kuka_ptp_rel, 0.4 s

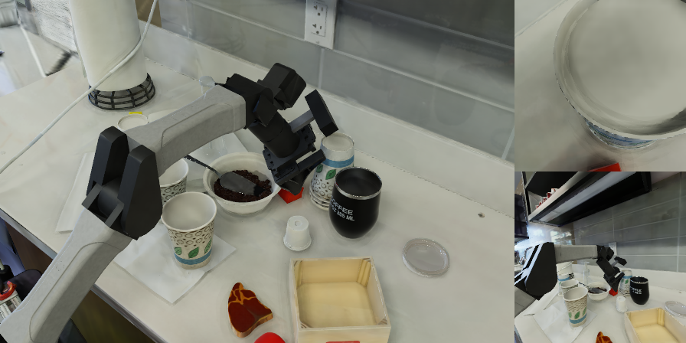R joints 8 146 145 -56 14 32, 585 58 38, 56 -18 -81, -45 -89 -11, 55. Camera 41 -487 696, 50 59 -64, 77 -64 0

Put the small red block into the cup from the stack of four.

PTP_REL {A1 -0.02, A2 0.68, A3 1.28, A4 -0.81, A5 0.03, A6 0.14}
GRIP(38.8)
